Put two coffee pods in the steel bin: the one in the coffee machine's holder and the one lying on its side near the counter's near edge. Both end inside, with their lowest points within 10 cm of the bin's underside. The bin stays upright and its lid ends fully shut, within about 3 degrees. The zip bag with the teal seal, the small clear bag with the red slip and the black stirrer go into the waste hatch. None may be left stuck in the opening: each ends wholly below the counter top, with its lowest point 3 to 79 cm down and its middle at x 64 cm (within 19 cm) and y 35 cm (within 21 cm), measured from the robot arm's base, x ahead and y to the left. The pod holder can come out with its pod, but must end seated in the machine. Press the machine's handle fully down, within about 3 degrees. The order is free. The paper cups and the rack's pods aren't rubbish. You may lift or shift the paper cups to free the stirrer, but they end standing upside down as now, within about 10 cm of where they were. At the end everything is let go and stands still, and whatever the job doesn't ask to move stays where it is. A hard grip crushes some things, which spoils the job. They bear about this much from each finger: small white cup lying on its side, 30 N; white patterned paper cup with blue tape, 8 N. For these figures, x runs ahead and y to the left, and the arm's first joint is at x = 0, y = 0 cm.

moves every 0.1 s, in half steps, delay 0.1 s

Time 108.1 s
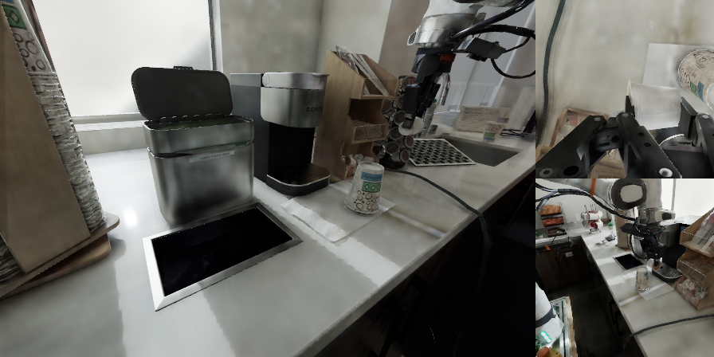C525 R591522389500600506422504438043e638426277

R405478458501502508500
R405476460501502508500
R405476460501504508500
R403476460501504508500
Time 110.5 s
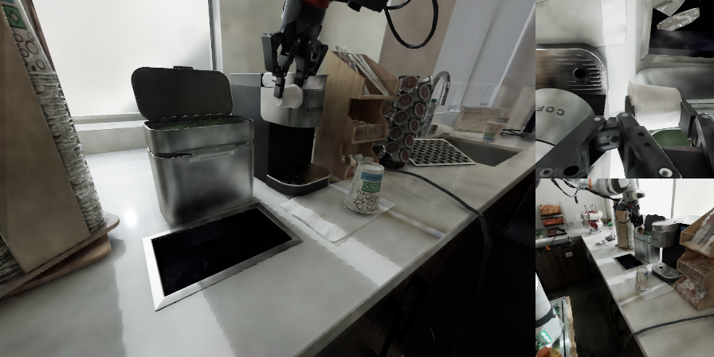C525 R509505368486598516418498443043e614432285

R388502527501502504500
R389502533501502504500
R391504537503502505500
R392504541
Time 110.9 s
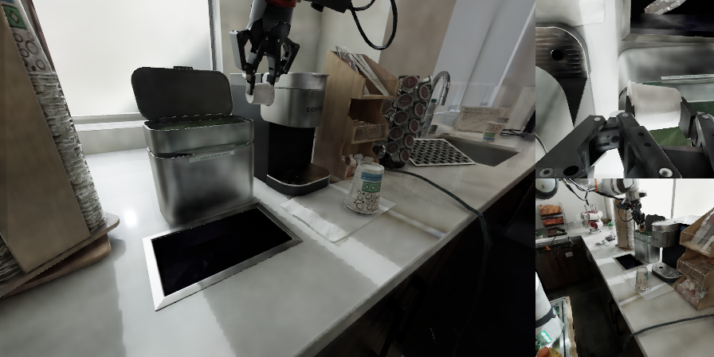C525 R495504371484597517417496444043e605438291

R420506532
R424508532502502502500
R430506531
R432504530502502502500
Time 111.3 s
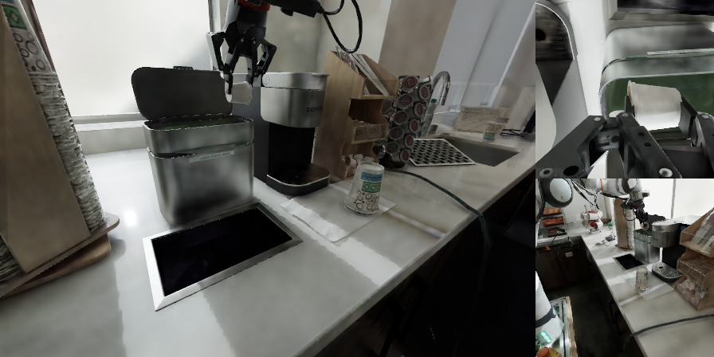C525 R484504375483597518417496445043e596445296

R446506522
R450508520
R456508519502500502500
R459506518
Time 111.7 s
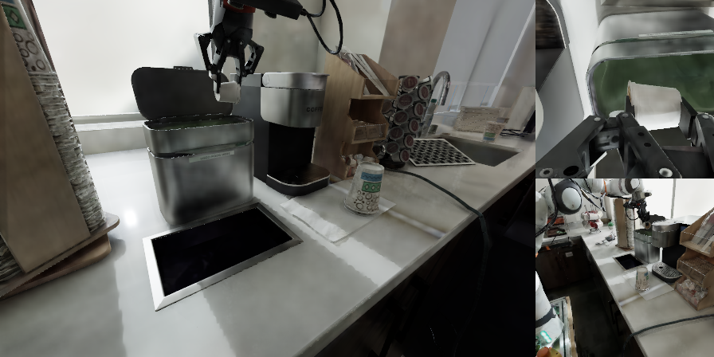C525 R478504379482597519416495446043e590452299

R463506514
R466506513
R466506511
R468506511500500502500
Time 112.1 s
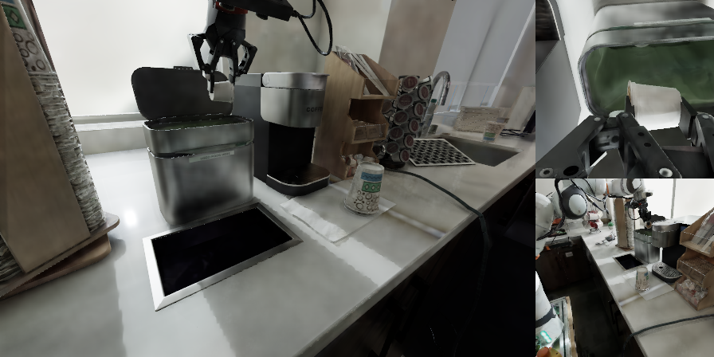C525 R474504381482596520416495446043e586457302

R468508511
R474508510
R479508507
R483508503
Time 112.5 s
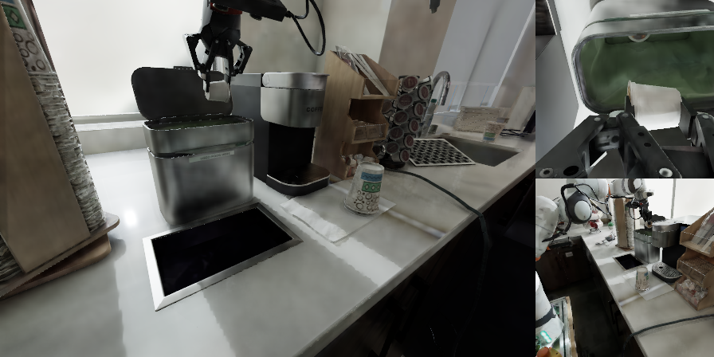C525 R472504382482596520416495446043e583462303

R486508500e493512503
R488506498e496506501
R490506496
R492506497e500502500
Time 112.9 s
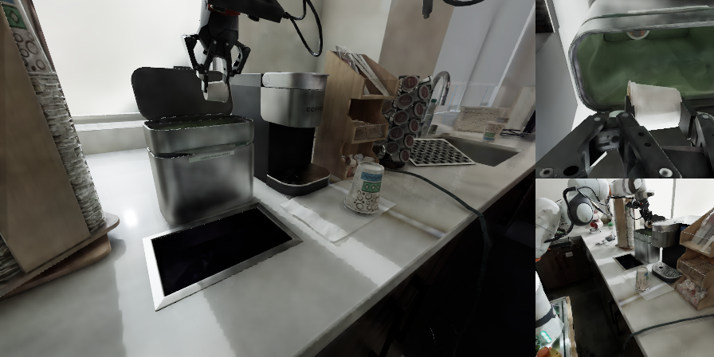C525 R471504382481596520416495446043e582464304

R494506499
R498504500
Re504492499
hold
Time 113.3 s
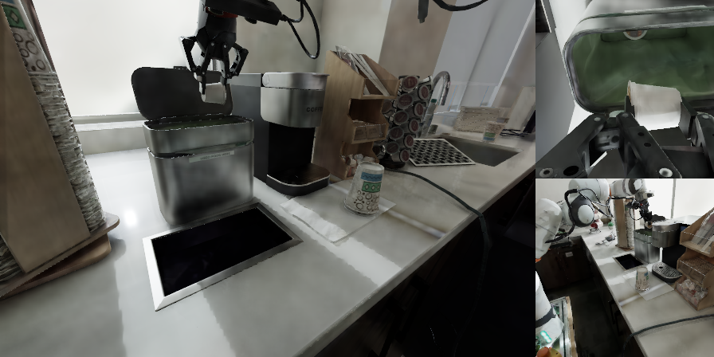C525 R470505382481596520416495446043e581465304

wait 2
R500528500494502501500
R498556500488504502500
R496582497481504503500
R493598495477504504500
R490602496477504506500
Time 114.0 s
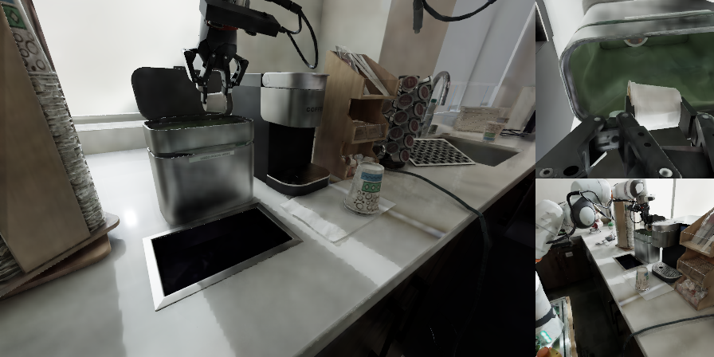C525 R470512382482597515415493447043e581468306

R486598496476504508500
R485594494476504508500
R485592494478504509500
R485584495483506507500
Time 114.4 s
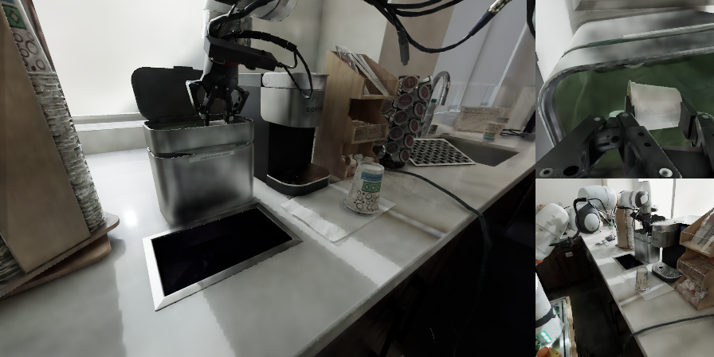C525 R470528382482598505414487451043e580473309

R482580497487508508500
R484552497491506507500
R485546495493506507500
R486540496493506507500
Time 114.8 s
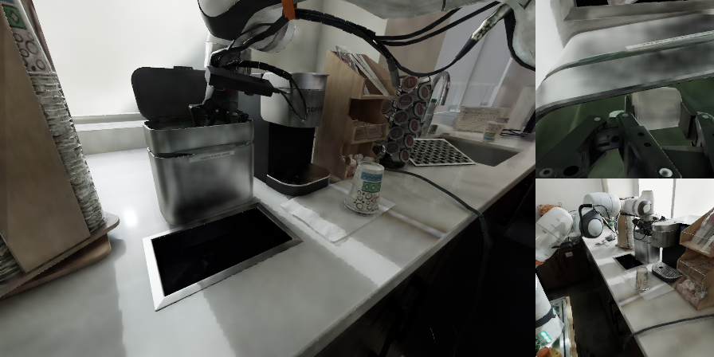C525 R469539382482598500413484454043e579478311

R486540496493506507500
R490530496495504505500
R490530496495504505500
R490526496495504505500
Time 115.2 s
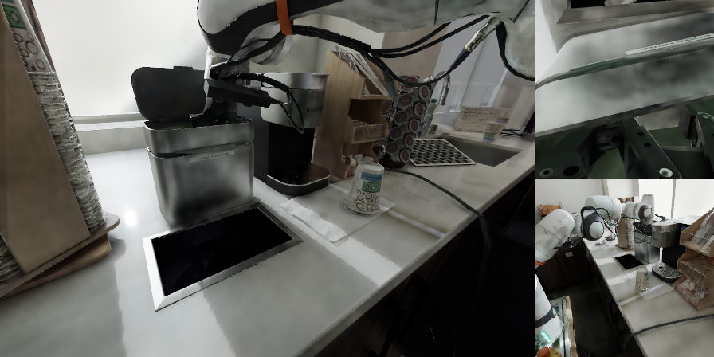C525 R468544382481598498412482456043e578480312

R490524496495504505500
R490524496495504505500
R490522496495504505500
R490522496495504505500
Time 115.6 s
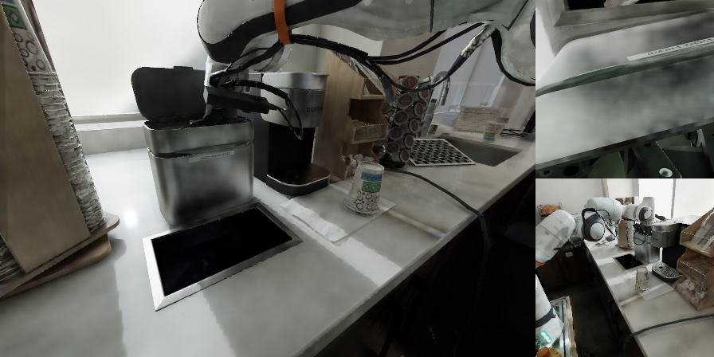C525 R468548382482598498411482457043e578481312

R488520498495504505500
R488514498497504506500
R488508500497502508500
R488504500497502508500
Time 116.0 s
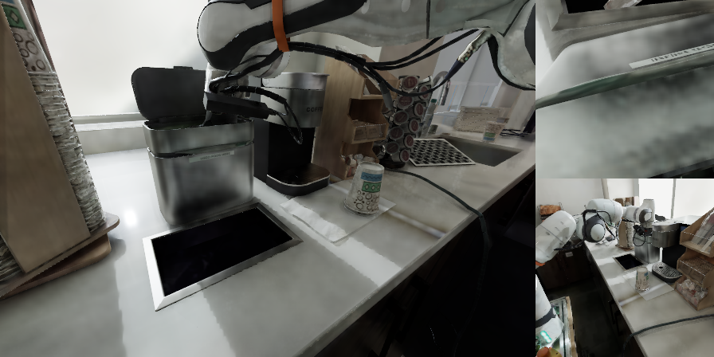C525 R468550381482598497411482458043e578482313

R490502498497502506500
R490502498497502506500
R490502498497502506500
R492502501
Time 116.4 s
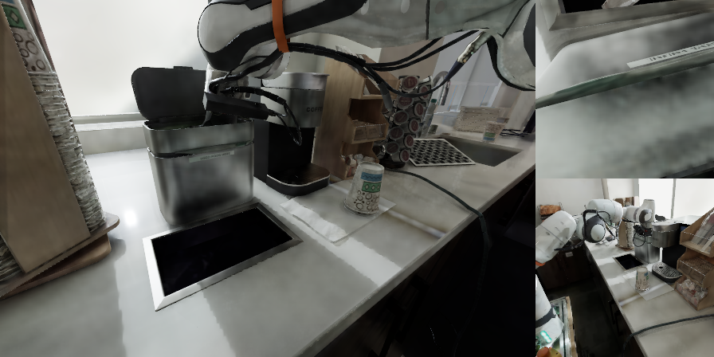C525 R467551381481598496411481459043e578483313

R496502501
hold
hold
hold
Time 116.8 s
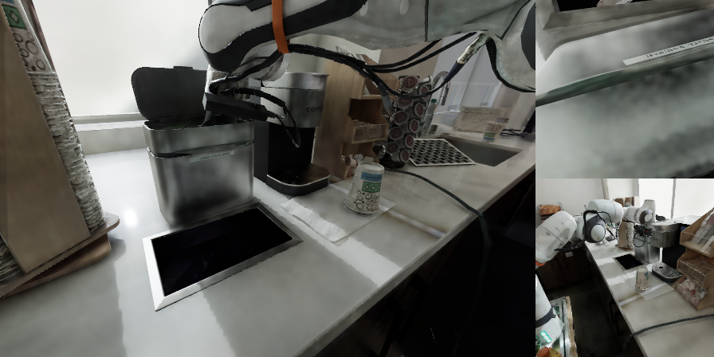C525 R467551382479598496411479460043e578483313

hold
R500498498500498500514
R500498498500498500514
R502498498500498500512
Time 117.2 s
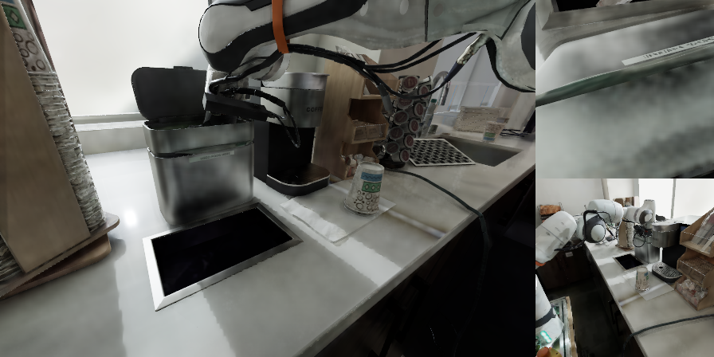C525 R466551381479598496411479460050e578483313

hold
hold
hold
hold
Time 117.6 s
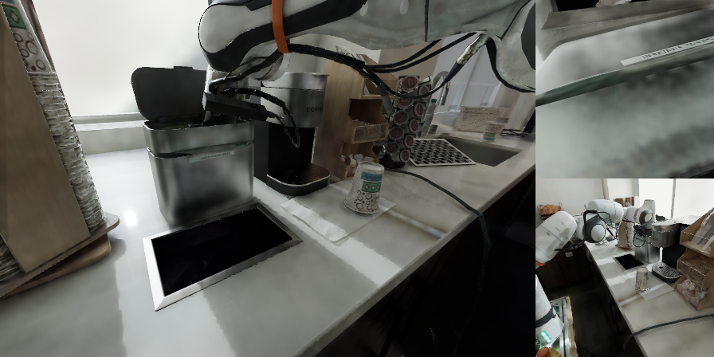C525 R466551381479598496411479460058e578483313

hold
hold
hold
hold
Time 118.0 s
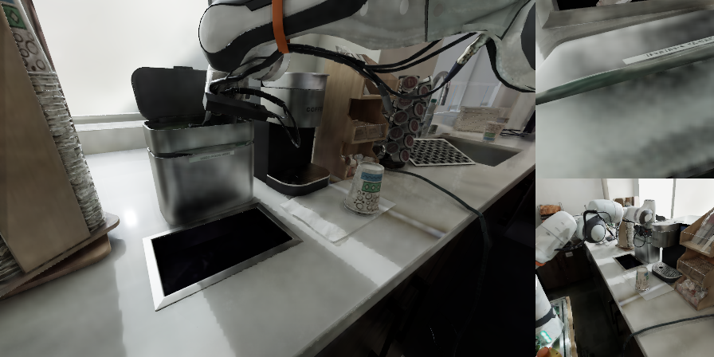C525 R466551382479598496411479459058e578483313

hold
R504470499504498501460
R506444499506494501460
R509420497508492499460
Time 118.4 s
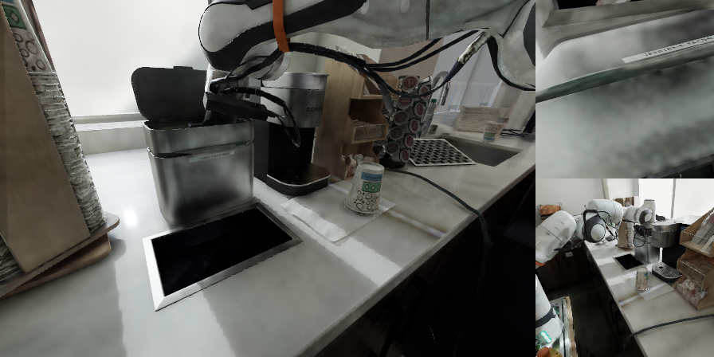C525 R466549382478598496412479458050e578482313

R511408496508490499460
R515406494511490498466
R519408493511490496475
R521396493516488499485
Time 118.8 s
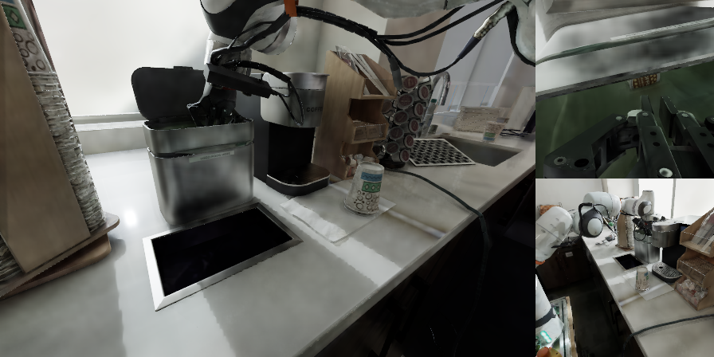C525 R466535382475597499414477454010e580475311

R521384495520486501495
R517370497526486502500
R512362500528486504500
R503366509531484509500
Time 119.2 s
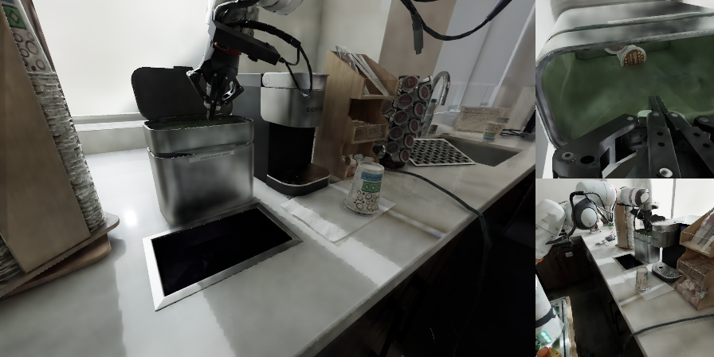C525 R467516382471595506419478446000e584466308

R493374517534484514500
R481384529538484518500
R472390538539484522500
R460410544539484522500
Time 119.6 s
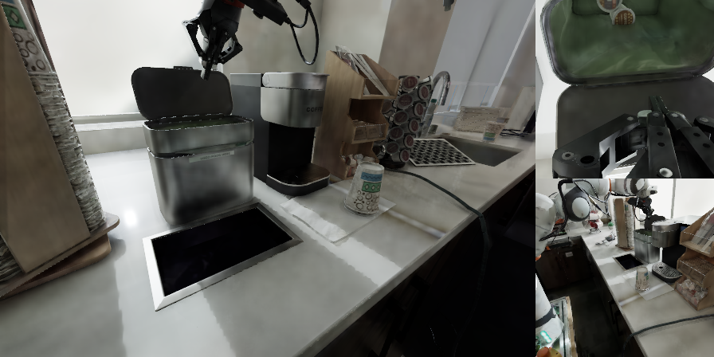C525 R464495385460590518426479436000e588458305

R453428551539486522500
R446460558537488522500
R443486562535490520500
R455502552526492514500
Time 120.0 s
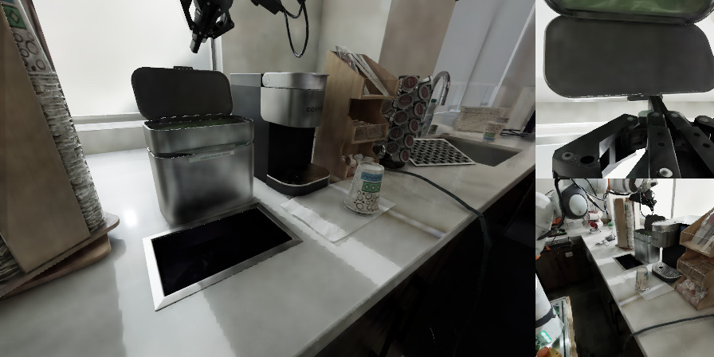C525 R458483391446579530433482428000e589456304

R458518546520494511500
R461520540517496509500
R464518537515496508500
R469514531513498506500
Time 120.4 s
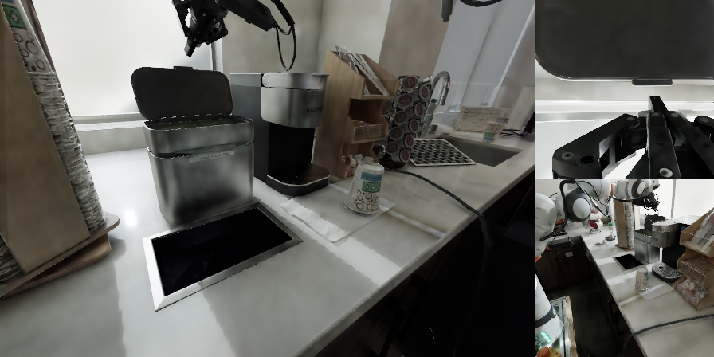C525 R453485396440572535437484424000e587459305

R471512528510498504500
R476512524508500501500
R476510524508500501500
R476512524506500501500
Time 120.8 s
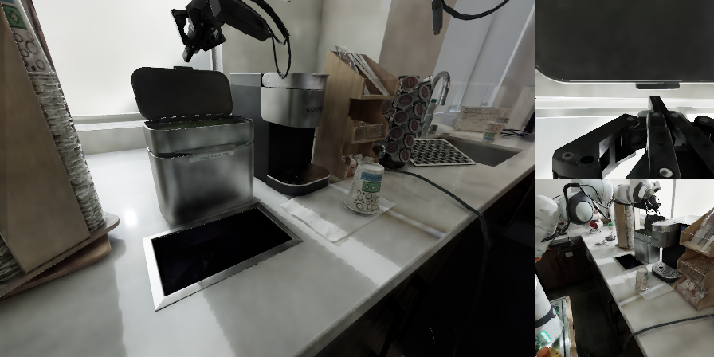C525 R451487398439571536438485423000e586461307

R476514523506500501500
R476514523506500501500
R479510519506500501500
R481504517506500501500
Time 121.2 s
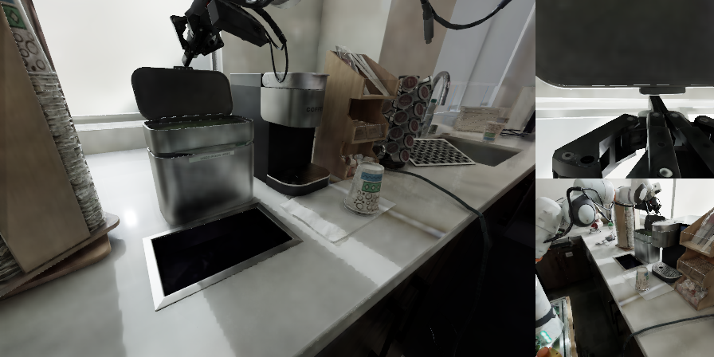C525 R450489400439570536438485423000e585464308

R484500514506500501500
R486498514506500501500
R486498512506500501500
R486498512506500501500
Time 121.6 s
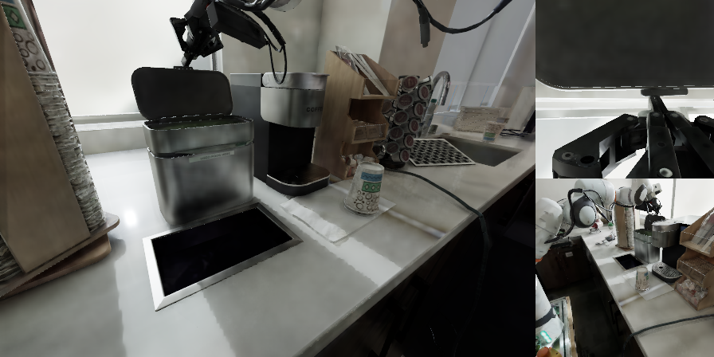C525 R449490400439570536438485423000e584465308

R486494512
R491490509
R493484507
R497480504
